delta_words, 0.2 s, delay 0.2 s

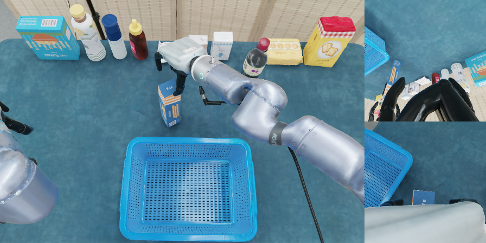R -22 584 342, -42 88 -24, -49 0 87, 74, tips -16 83 130, -26 143 142, -29 79 90, -40 82 72, -55 80 61. L -337 527 210, 28 88 38, -79 -1 61, 69, tips 18 84 128, 34 141 140, 32 78 86, 43 81 68, 57 78 58. Camera 832, 2 93 37, 100 -2 0

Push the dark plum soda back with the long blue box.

R right 2 down 22 near 1 cw 3 open 6t500501500i500499500 L right 0 open 6t500500500i500500500
